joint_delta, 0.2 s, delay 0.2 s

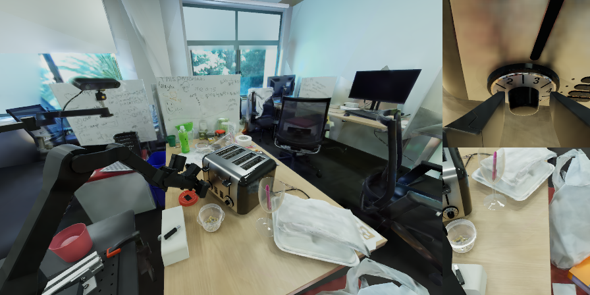R joints 33 132 73 20 24 7, 499 238 59, 82 5 -58, 17 -97 16, 29. Camera 297 -275 523, 45 78 -44, 86 -51 -4

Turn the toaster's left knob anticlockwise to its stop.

R495518494524504503501
